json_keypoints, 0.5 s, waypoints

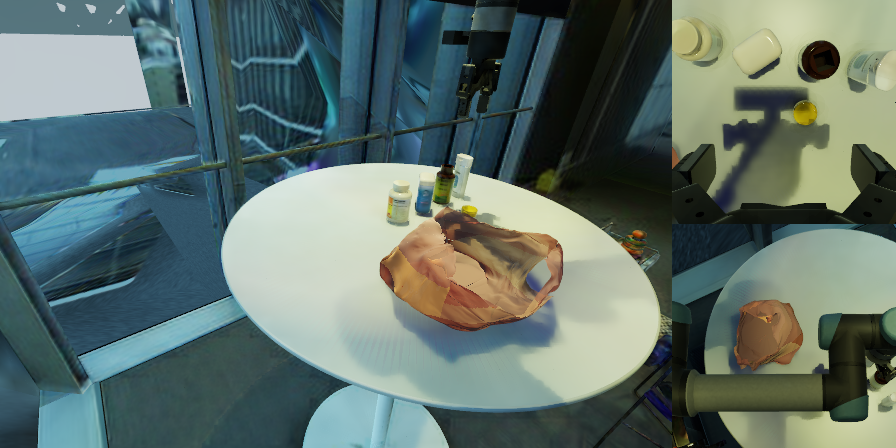R 720 -223 255, 0 0 -100, 14 -99 0, 85. Camera 307 477 393, 68 -53 -50, -61 -80 2
{"arm": {"points": [720.3, -222.5, 375.2, 712.9, -170.8, 255.2, 727.2, -274.6, 255.3]}}

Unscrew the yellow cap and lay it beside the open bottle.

{"done": true}
